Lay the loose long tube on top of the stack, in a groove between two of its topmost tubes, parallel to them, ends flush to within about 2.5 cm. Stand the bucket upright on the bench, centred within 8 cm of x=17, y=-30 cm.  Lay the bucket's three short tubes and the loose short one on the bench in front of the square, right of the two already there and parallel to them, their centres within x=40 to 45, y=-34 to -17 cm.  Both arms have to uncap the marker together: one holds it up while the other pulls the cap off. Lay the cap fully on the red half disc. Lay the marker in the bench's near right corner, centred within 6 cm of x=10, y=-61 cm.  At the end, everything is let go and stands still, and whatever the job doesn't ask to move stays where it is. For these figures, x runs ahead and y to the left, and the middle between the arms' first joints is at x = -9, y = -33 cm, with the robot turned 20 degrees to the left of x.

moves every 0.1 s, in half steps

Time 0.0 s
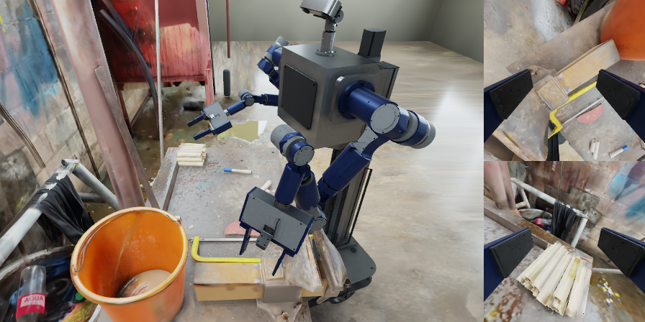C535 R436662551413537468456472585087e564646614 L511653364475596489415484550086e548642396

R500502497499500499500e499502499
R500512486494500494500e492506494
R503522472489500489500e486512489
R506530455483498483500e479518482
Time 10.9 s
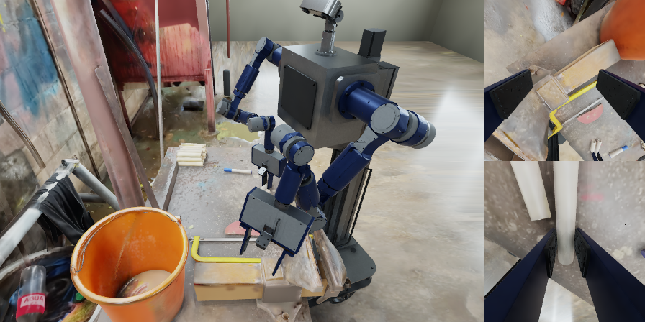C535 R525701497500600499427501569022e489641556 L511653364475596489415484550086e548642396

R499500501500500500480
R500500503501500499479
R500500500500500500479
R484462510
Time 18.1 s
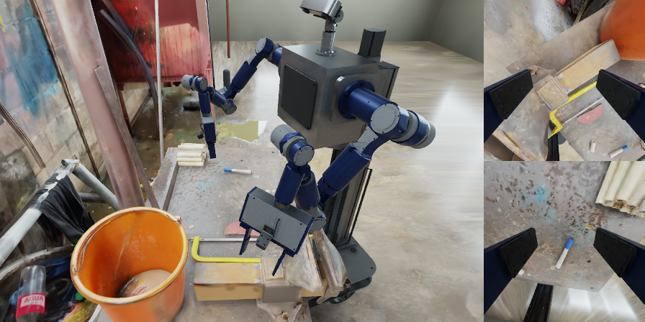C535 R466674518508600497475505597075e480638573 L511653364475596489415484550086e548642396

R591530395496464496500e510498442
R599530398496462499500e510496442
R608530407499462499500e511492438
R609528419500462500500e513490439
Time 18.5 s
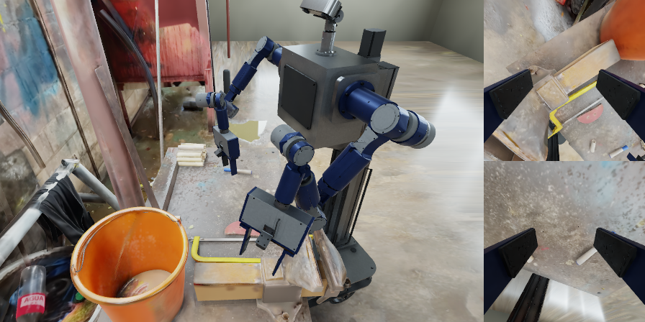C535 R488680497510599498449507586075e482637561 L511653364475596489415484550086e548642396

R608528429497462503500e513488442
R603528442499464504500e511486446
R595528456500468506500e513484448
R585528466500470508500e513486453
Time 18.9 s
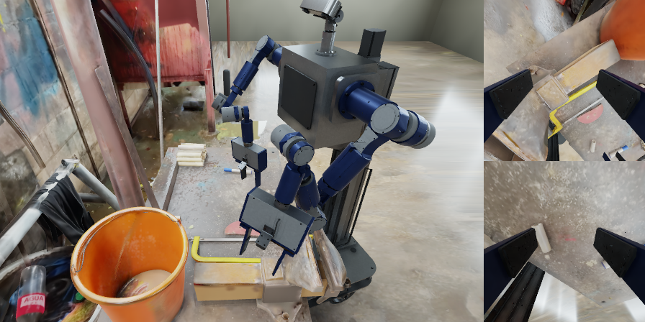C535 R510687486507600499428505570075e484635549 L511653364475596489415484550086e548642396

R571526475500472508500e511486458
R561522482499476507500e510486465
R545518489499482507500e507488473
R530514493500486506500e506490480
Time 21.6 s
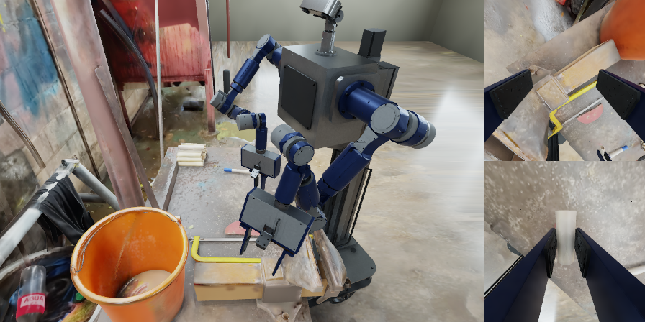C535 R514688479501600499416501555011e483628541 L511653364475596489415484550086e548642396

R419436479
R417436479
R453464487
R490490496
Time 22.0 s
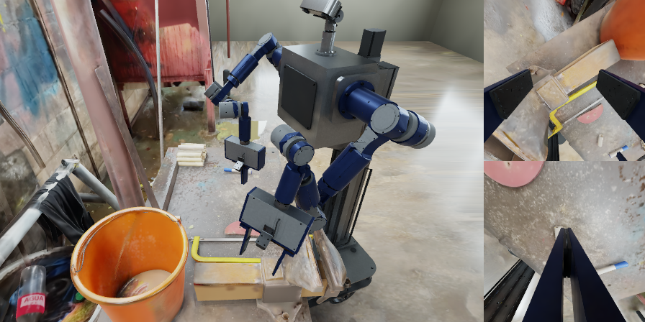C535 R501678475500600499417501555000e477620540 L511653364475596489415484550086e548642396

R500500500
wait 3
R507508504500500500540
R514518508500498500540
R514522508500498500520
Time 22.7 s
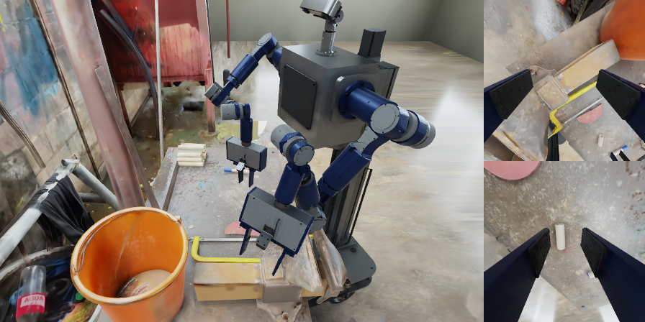C535 R503680476500600499416501554040e478621541 L511653364475596489415484550086e548642396

R513522507
R513518507500498500500
R511516508
R508514506
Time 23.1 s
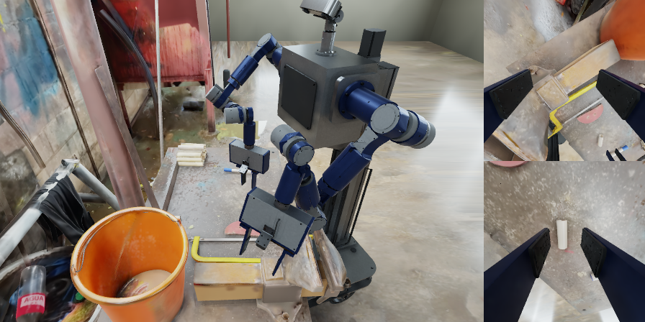C535 R505684478500600499415501553040e479624542 L511653364475596489415484550086e548642396

R507514504500498500540
R507512504500498500540
R507512504500500500517
R507510504
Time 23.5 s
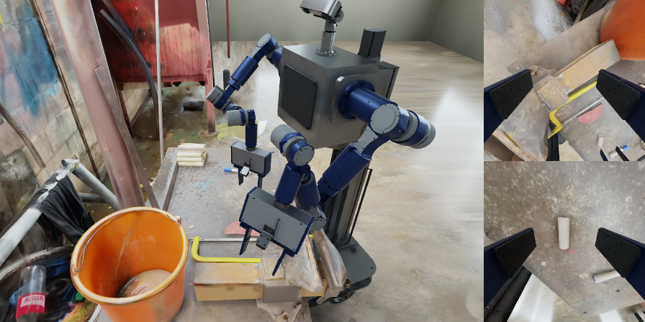C535 R507686479500600499415501553080e479625543 L511653364475596489415484550086e548642396

R506510506
R504508504
R506508503500498500500
R504508501
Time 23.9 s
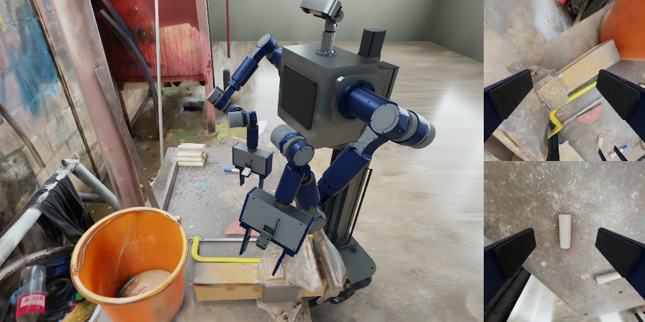C535 R508688479500600499415501552080e480626544 L511653364475596489415484550086e548642396

R503508503
R504508504
R506508503
R506508503
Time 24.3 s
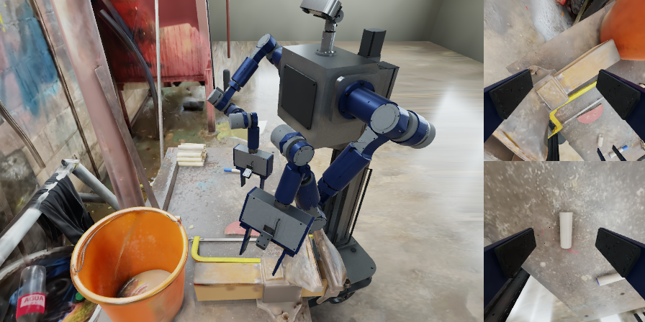C535 R509690480500600499414501552080e480627544 L511653364475596489415484550086e548642396

R506508503
R506506503501498499500
R504506504
R503506503
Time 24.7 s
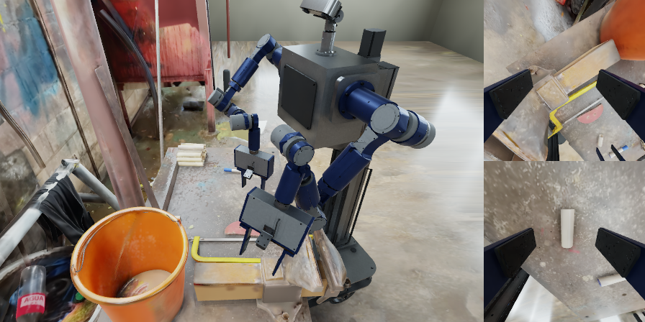C535 R510691481501600499414501551080e481628545 L511653364475596489415484550086e548642396

hold
hold
hold
hold
R499512499500500500481
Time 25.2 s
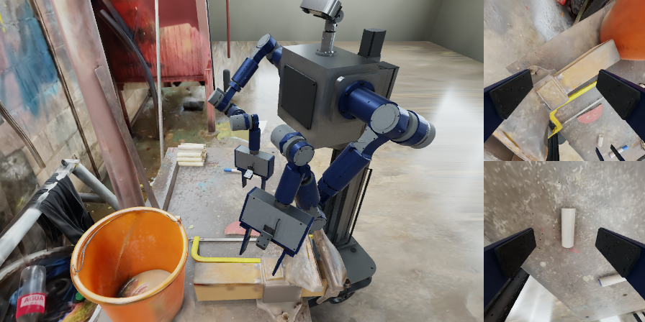C535 R510692481501600499414501551074e481628545 L511653364475596489415484550086e548642396

R497522497500500500481
R497524500500500500477
R499526499500500500482
R500526500500500500493
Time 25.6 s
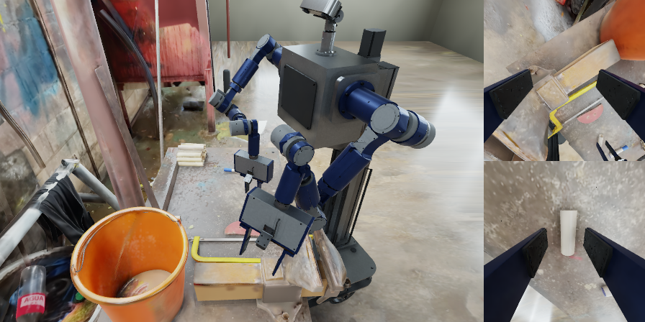C535 R510697480501600499414501551047e482630546 L511653364475596489415484550086e548642396

R500524500
R500522500
R500520500
R499510501500500500460
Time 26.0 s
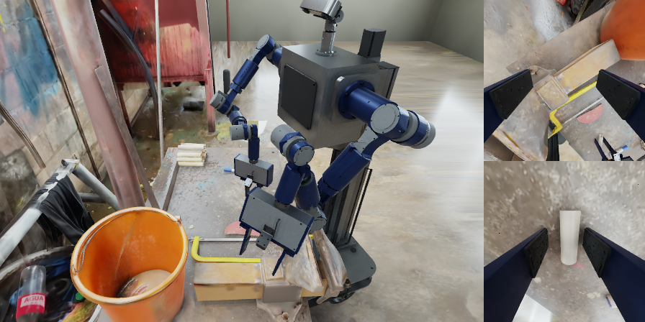C535 R510701480501600499414501551034e483631547 L511653364475596489415484550086e548642396

R500502500500500500460
R500500500500500500479
R500500500500500500479
R500500500501500501479
R483462494
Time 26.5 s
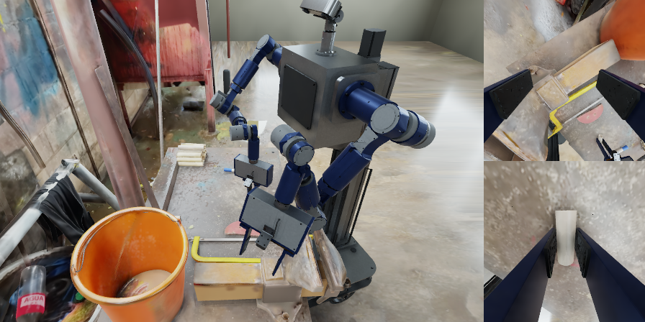C535 R509700481501600500414501551022e482630546 L511653364475596489415484550086e548642396

R465422490
R442420482
R424432477
R419436476
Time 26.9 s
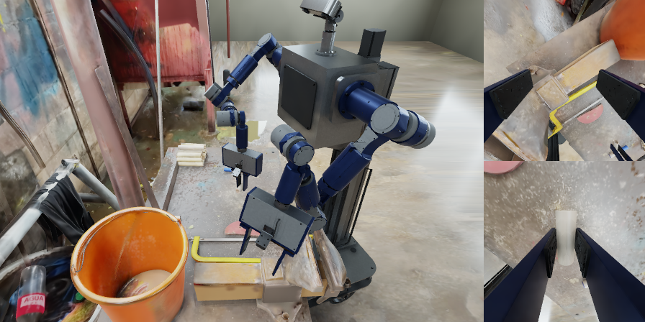C535 R496685476501600500414501551022e476622543 L511653364475596489415484550086e548642396

R419436476
R455464486
R492492497
hold
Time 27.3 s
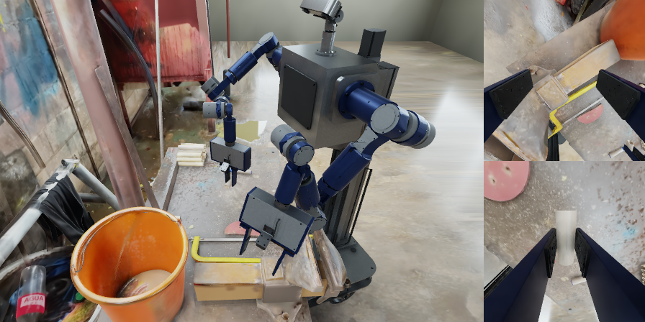C535 R487678474500600499414500551022e473616542 L511653364475596489415484550086e548642396

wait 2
R492500492497504500490e500500500
R467500470493518499490e501500496
R438502449489536497490e504498490
R411506436486550497490e506498486
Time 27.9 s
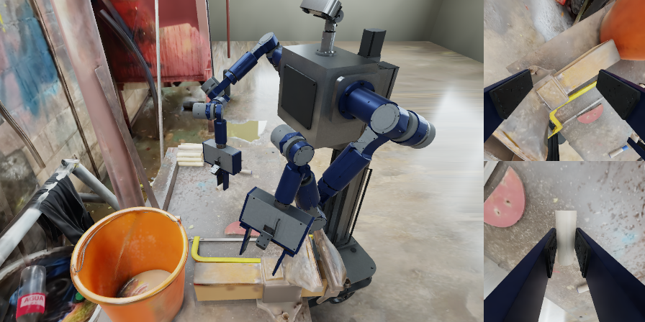C535 R477679466501600493426505567022e474616541 L511653364475596489415484550086e548642396

R390512438484558496490e507496484
R378520452486562494490e507496484
R381532472490562493490e508496483
R400544490492558492490e507496484
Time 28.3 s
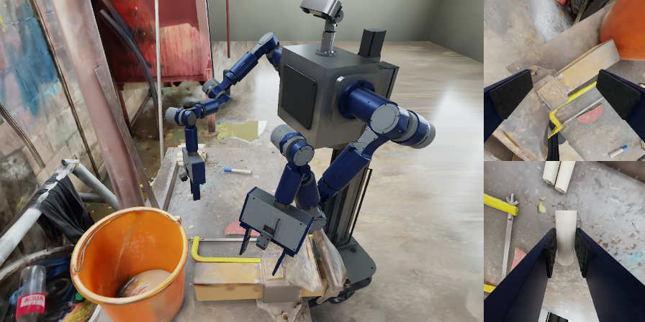C535 R452684457500599483464515592022e475615537 L511653364475596489415484550086e548642396

R419552504496552490490e504496487
R441552514500542492490e506494486
R463542514500532492490e504498490
R482526510500518494490e503500494
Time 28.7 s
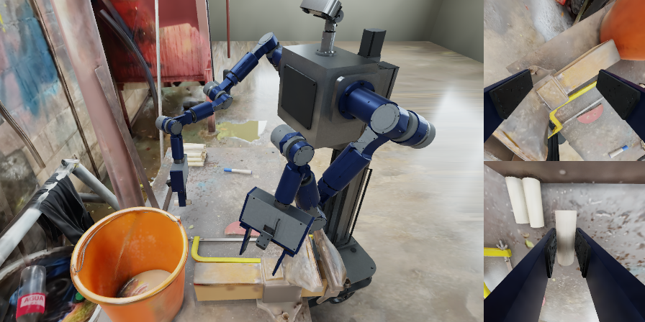C535 R440694460501598482493518598022e476614535 L511653364475596489415484550086e548642396

R494508503e500500500
hold
hold
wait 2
R500510500
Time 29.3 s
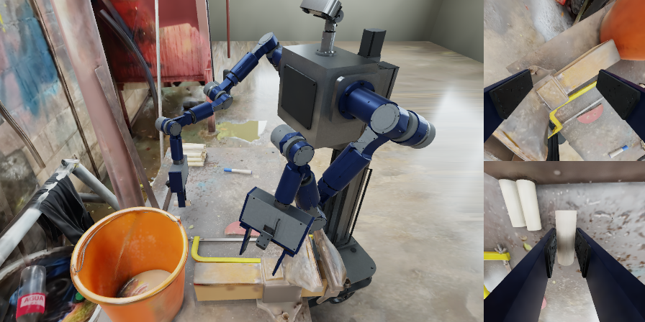C535 R440695460501598482495518598022e476614534 L511653364475596489415484550086e548642396

R500522500
R500524500
R501524501
R501520499
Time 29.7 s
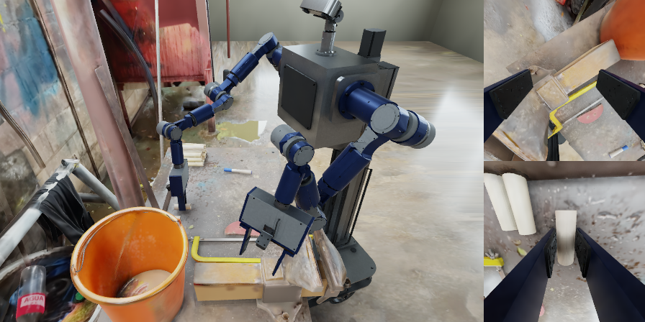C535 R440700460501598482495518598022e477614534 L511653364475596489415484550086e548642396

R501516499
R500508500500498500514
R500502500500500500511
hold
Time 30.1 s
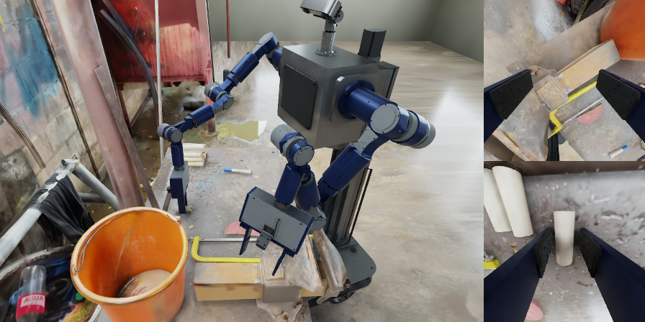C535 R440702460501598482495518598034e477614533 L511653364475596489415484550086e548642396

hold
hold
hold
hold
R511462514500498500508
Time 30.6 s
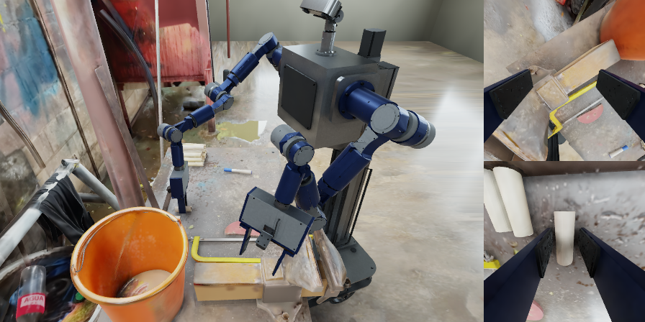C535 R441700459501598482494518598035e477615535 L511653364475596489415484550086e548642396

R523422528500500500508
R541422544499500501520
R551436562500500500517
R554442568501498499521
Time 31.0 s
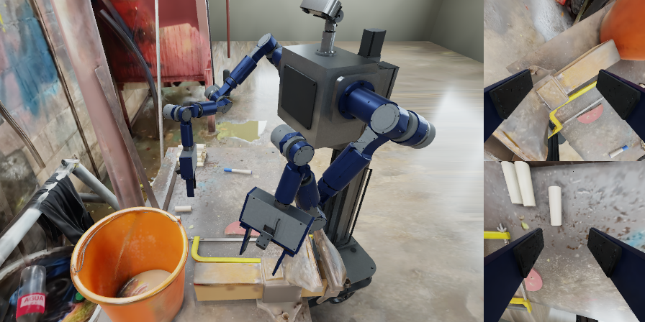C535 R450683469501598481494519598064e475624547 L511653364475596489415484550086e548642396

R552438567501498501517
R530468538501500501505
R506496511
hold
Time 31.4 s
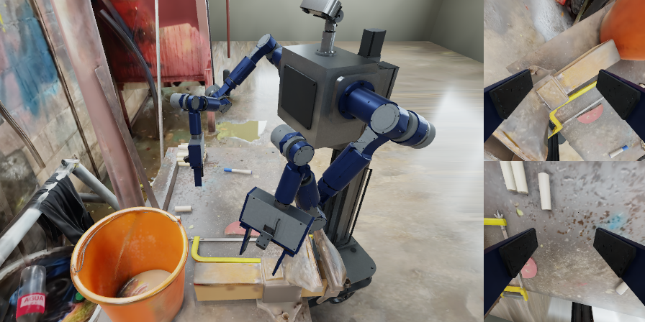C535 R455677476501598482494518598075e474627554 L511653364475596489415484550086e548642396

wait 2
R501500501e500502506
R506504511500504503500e497504514
R511508523503508506500e494506528
R523514534504510507500e490504538
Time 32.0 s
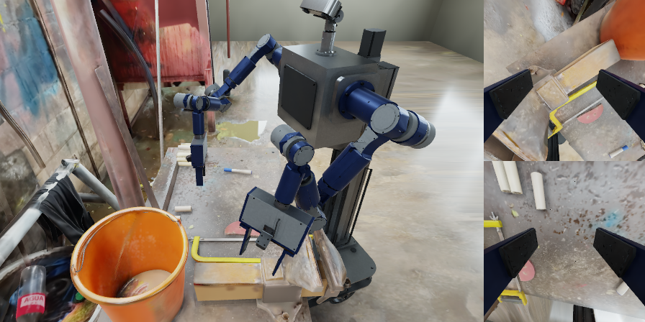C535 R457679480497599483498517599075e473627558 L511653364475596489415484550086e548642396

R532518547504510507500e489504551
R545524557506510506500e490504558
R558530569506510503500e490502564
R572532578507510501500e491500568
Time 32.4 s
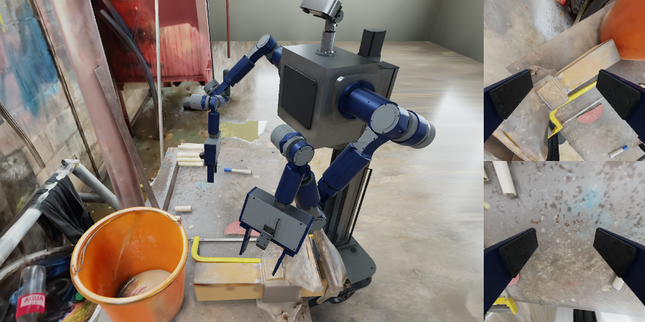C535 R468684493493599488506513599075e471628570 L511653364475596489415484550086e548642396

R582534588508510497500e493496566
R589532595508508494500e496496566
R588526599510508493500e497494562
R582520593510506493500e499492552
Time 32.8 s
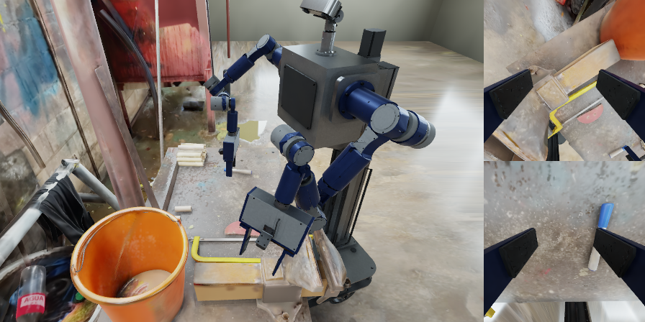C535 R487690513496600495513506599075e470627583 L511653364475596489415484550086e548642396

R573516582510504493500e499492544
R555510564507504493500e500492531
R534504537504502496500e500496520
R514502514e500498506
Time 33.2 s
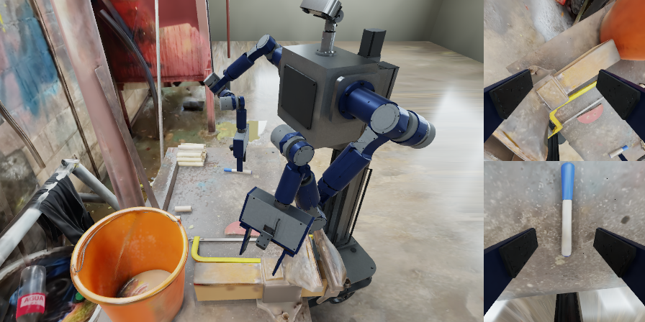C535 R497692524500600499516501599075e470626589 L511653364475596489415484550086e548642396

R503500503
hold
hold
hold
R501510501500500500484
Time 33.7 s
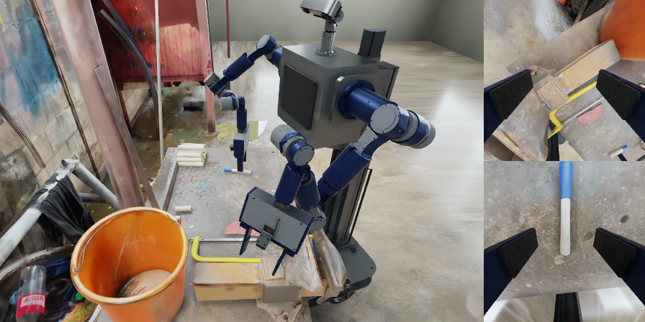C535 R497692524500600500516500599075e470626589 L511653364475596489415484550086e548642396

R503522500500500500484
R504526499500500500480
R504524499500500500484
R503524500500500500494
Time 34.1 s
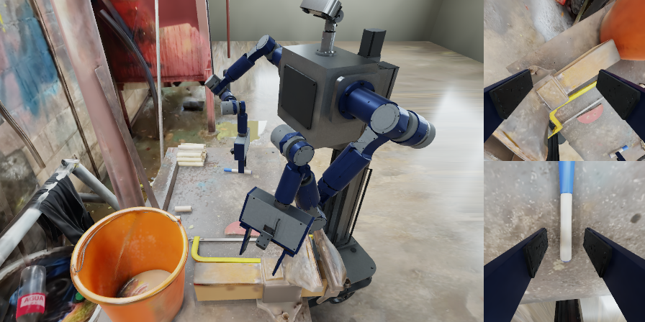C535 R498698524500600499516501599046e471627590 L511653364475596489415484550086e548642396

R500524500
R500522500
R501518501
R501510501500500500460
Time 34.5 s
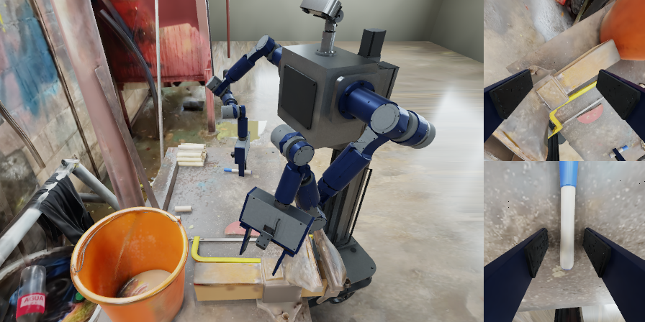C535 R498702524500600499516501599033e473629591 L511653364475596489415484550086e548642396

R500502500500500500460
R500500500500500500479
R500500500500500500483
R500500500500500500483
R500500500500500500483
R497470486500490500490
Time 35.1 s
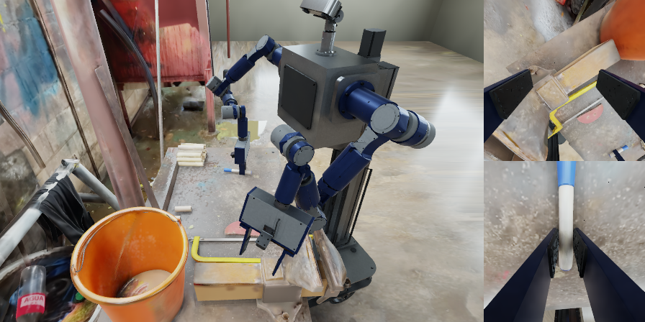C535 R498701524500600500515500599018e472628590 L511653364475596489415484550086e548642396

R496440470500480500490
R496446456500472500490
R496462450500466500490
R496466448499466499490
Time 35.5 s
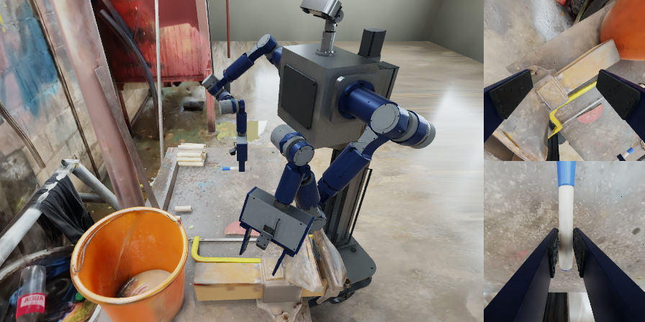C535 R497691515501600500492500600018e468624579 L511653364475596489415484550086e548642396

R494466449499466499490
R494466449499466501490
R496466448499468501490
R496466448500468500490
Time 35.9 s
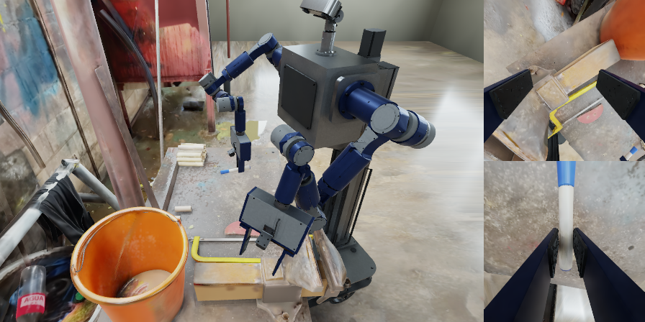C535 R496684504500600500467500594018e466619568 L511653364475596489415484550086e548642396

R494466449500466500490
R494466449500466500490
R494466449500466500490
R496466448500466500490
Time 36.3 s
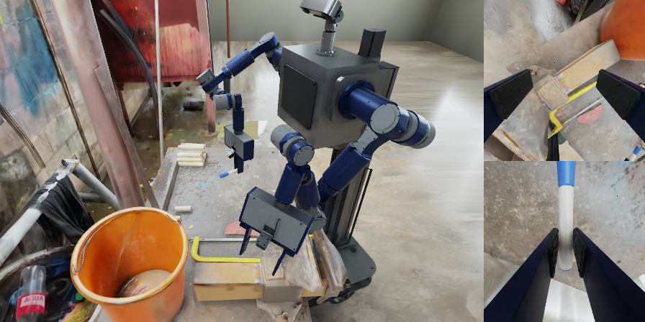C535 R494677493500600500443500582018e465613557 L511653364475596489415484550086e548642396

R497466449500468500490
R497466449500468500490
R494466449500466500490
R494466449500466500490
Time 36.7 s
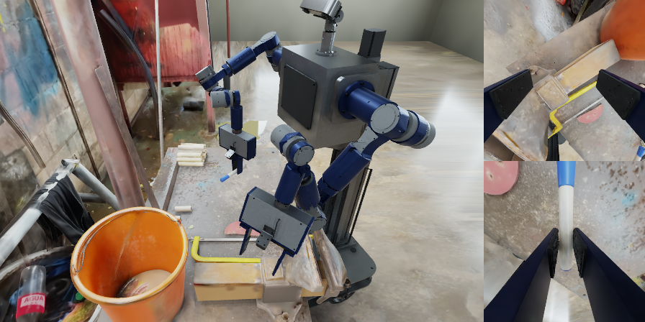C535 R493670483500600500424500565018e466607547 L511653364475596489415484550086e548642396

R496466450500466500490
R499480470499482501490
R500494492
hold
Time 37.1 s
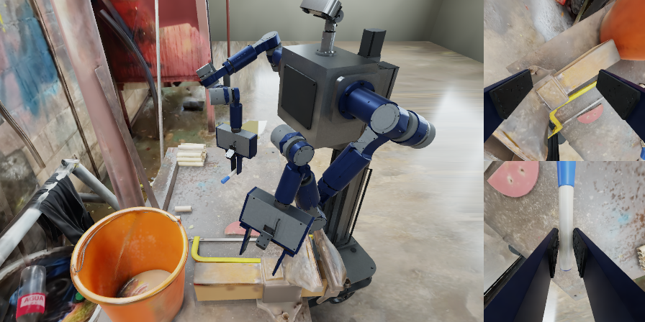C535 R493666477500600499417500556018e467603542 L511653364475596489415484550086e548642396

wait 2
L493500504e497498500
L470498516503506500500e493494501
L441494534504512501500e483486503
L417492555507516501500e476480504
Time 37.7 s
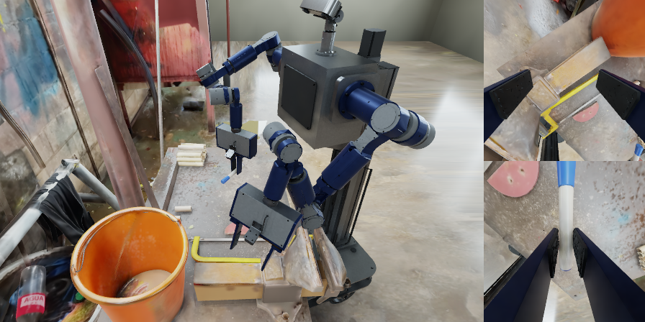C535 R493666477500600499417500556018e467603542 L502652370475596493418483554086e546640396

L404494579511522500500e470476504
L397494603514524500500e467470507
L398496627517524497500e463464508
L412498644520522492500e460460508
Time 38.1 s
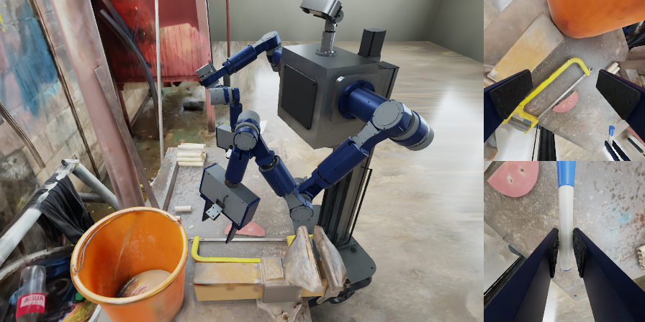C535 R493666477500600499417500556018e467603542 L480652394477597508427477565086e539633397

L431502657520518486500e459454510
L453508663520516480500e460454514
L479510660520510475500e463452514
L498512651518504470500e466450514
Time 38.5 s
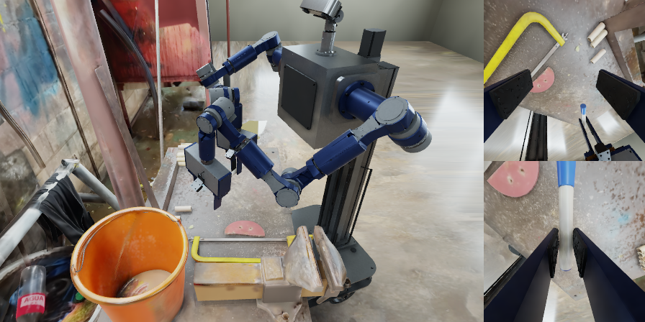C535 R493666477500600499417500556018e467603542 L472654429494597525429479567086e530623400

L515514634514498469500e469452514
L525514616513494467500e475456514
L530510595509490469500e477458514
L530510575503488472500e482462513
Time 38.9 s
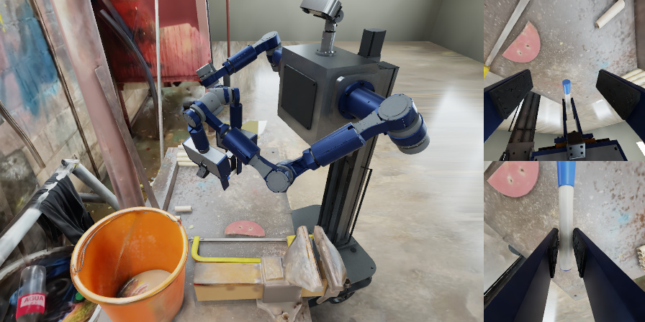C535 R493666477500600499417500556018e467603542 L477657452516593533421492561086e525614403

L525508557503488477500e484470510
L518504538501490482500e490478507
L510502521500494489500e493484507
L503500508e499496501
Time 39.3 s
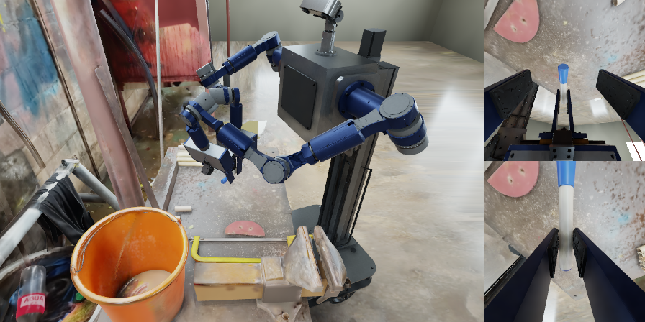C535 R493666477500600499417500556018e467603542 L481658460524591535417500556086e523610405

hold
hold
hold
hold
L503510503500500500476
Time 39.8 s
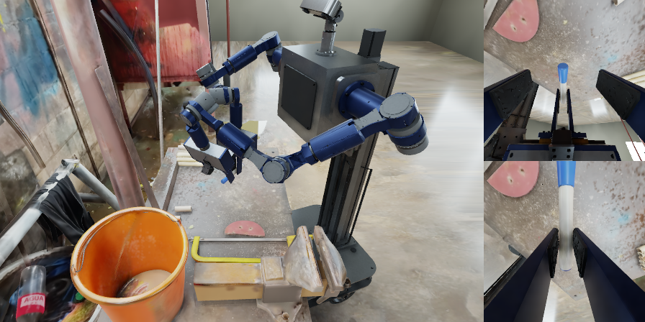C535 R493666477500600499417500556018e467603542 L481658460524591535417500556079e523610405

L504520507500500500476
L506522508500500500471
L506522508500500500477
L506524508500500500491
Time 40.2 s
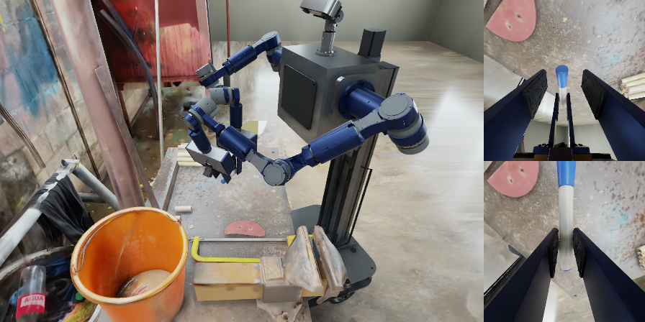C535 R493666477500600499417500556018e467603542 L482662462524591535417500556045e524612405

L507524507
L507520507
L504516507
L501508504500500500460
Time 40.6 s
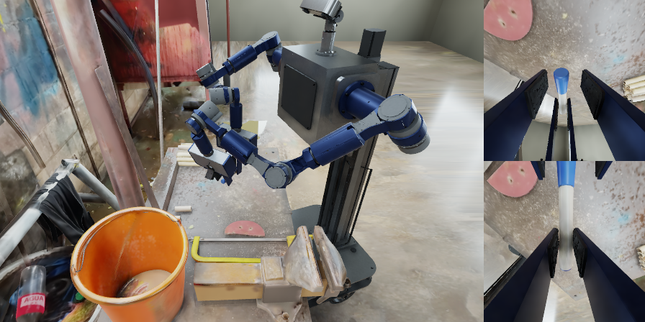C535 R493666477500600500417500556018e467603542 L483666463524591535417500556031e525615406

L501502501500500500460
L501502499500500500481
L500502500500500500484
L500500500500500500484
L500500500500500500484
L494500492
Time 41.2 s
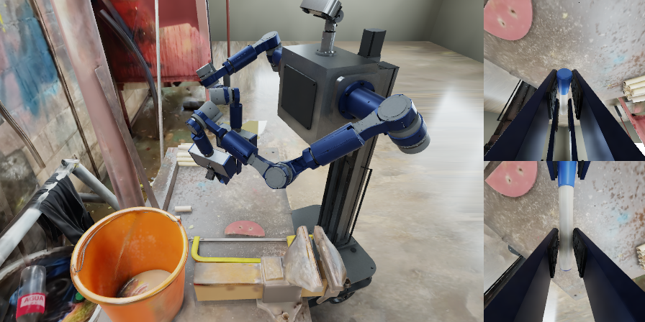C535 R493666477500600500417500556018e467603542 L483666463524591535417500556017e525615406

L489500483
L489502480
L487500482
L489500486
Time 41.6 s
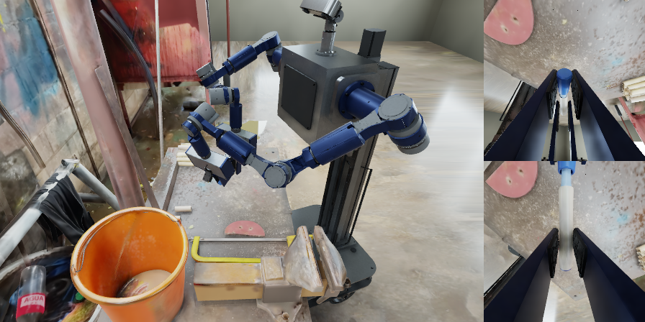C535 R492666477499600500417500556018e467603542 L481666460524590535417500556017e524613405

L492500489
L492500489
L492500486
L494500492
